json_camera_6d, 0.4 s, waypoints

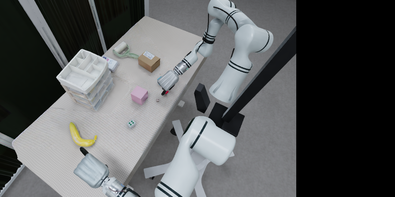R 112 -45 1066, 12 62 77, -73 59 -36, 36, tips -17 92 119, -34 124 142, -33 83 87, -45 85 69, -60 80 59. L -217 239 713, -24 -4 97, -71 -67 -21, 105, tips -9 67 142, 4 160 146, 14 81 85, 30 86 76, 47 83 69. Camera 915, 0 -51 -86
{"right": {"position": [0.112, -0.045, 1.066], "rotation": [0.676, 0.519, -0.523, -0.726, 0.589, -0.355], "gripper": 0.036, "thumb": [-0.017, 0.092, 0.119], "index": [-0.034, 0.124, 0.142], "middle": [-0.033, 0.083, 0.087], "ring": [-0.045, 0.085, 0.069], "little": [-0.060, 0.080, 0.059]}, "left": {"position": [-0.217, 0.239, 0.713], "rotation": [-0.661, 0.738, -0.134, -0.710, -0.673, -0.207], "gripper": 0.105, "thumb": [-0.009, 0.067, 0.142], "index": [0.004, 0.160, 0.146], "middle": [0.014, 0.081, 0.085], "ring": [0.030, 0.086, 0.076], "little": [0.047, 0.083, 0.069]}}

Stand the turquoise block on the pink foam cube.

{"right": {"position": [0.083, -0.102, 1.053], "rotation": [0.610, 0.503, -0.612, -0.773, 0.547, -0.320], "gripper": 0.058, "thumb": [-0.019, 0.089, 0.124], "index": [-0.034, 0.131, 0.143], "middle": [-0.033, 0.083, 0.087], "ring": [-0.045, 0.085, 0.069], "little": [-0.060, 0.080, 0.059]}, "left": {"position": [-0.217, 0.239, 0.713], "rotation": [-0.661, 0.738, -0.134, -0.710, -0.673, -0.207], "gripper": 0.105, "thumb": [-0.009, 0.067, 0.142], "index": [0.004, 0.160, 0.146], "middle": [0.014, 0.081, 0.085], "ring": [0.030, 0.086, 0.076], "little": [0.047, 0.083, 0.069]}}
